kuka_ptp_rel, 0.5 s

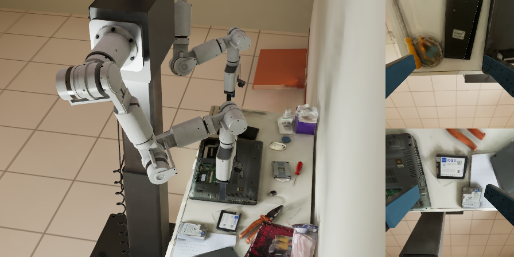R joints -75 103 65 -86 -5 106 27, 323 -116 167, -1 1 -100, 0 -100 -1, 94. L joints -94 -116 64 -115 26 106 35, 246 471 141, -1 0 -100, 0 -100 0, 94. Torso joints 414. Base. Camera 536 -1580 1453, -18 80 -58, 98 22 0

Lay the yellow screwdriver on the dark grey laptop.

SET_base({forward 23.0, left -7.3, turn_left -0.19})
